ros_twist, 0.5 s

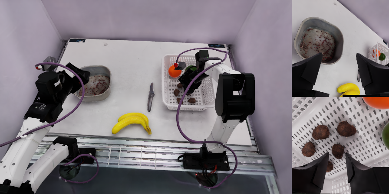R 366 -243 46, 20 38 -90, 82 -57 -6, 40. L 288 271 226, 95 1 -31, 19 -81 55, 84. Camera -164 -49 821, 52 3 -85, 5 -100 -1

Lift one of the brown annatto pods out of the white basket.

right_twist: {linear: {x: 0.001, y: 0.000, z: -0.012}, angular: {x: 0.00, y: 0.00, z: 0.01}}
right_gripper: {position: 0.039}
left_twist: {linear: {x: 0.000, y: 0.000, z: 0.000}, angular: {x: 0.00, y: 0.00, z: 0.00}}
left_gripper: {position: 0.084}
